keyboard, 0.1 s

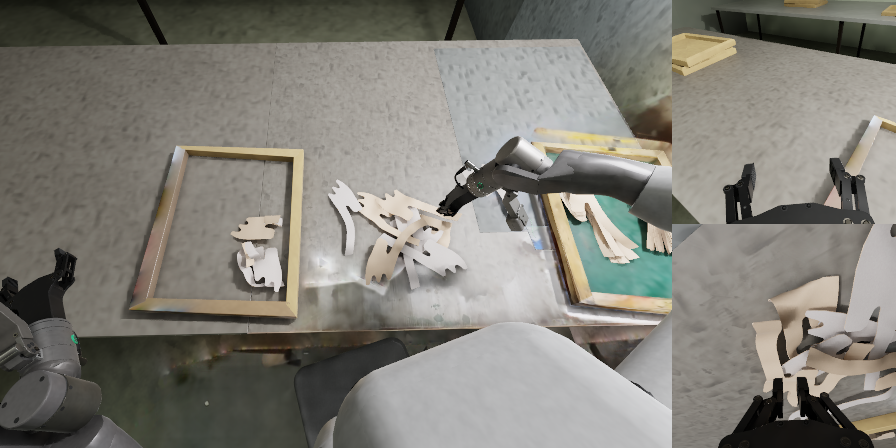R 272 700 397, -27 95 16, -49 1 -87, 13. L -493 494 165, -62 25 75, 77 0 64, 72. Camera 791, 0 89 45, 100 0 0

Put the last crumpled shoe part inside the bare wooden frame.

R> a4 f9 w2 j1 x5
